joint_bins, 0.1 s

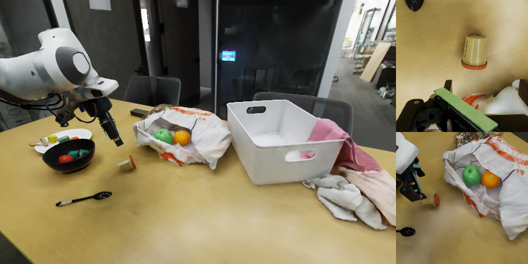R joints 10 0 9 -123 -18 131 70, 554 152 129, 20 -16 -97, 65 76 1, 83. Camera 110 -320 455, 82 33 -46, 36 -93 -3

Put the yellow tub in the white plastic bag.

128 129 128 127 128 130 129 241
